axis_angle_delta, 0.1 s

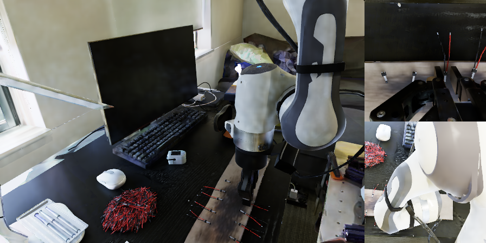R 304 104 20, -1 0 -100, -9 100 0, 17. Camera 158 611 497, 50 -75 -44, -84 -54 -5

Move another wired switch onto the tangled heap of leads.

position: 0.3 0.1 -0.2; rotation: 0.06 -1.00 0.08 0.6; gripper: 1.5
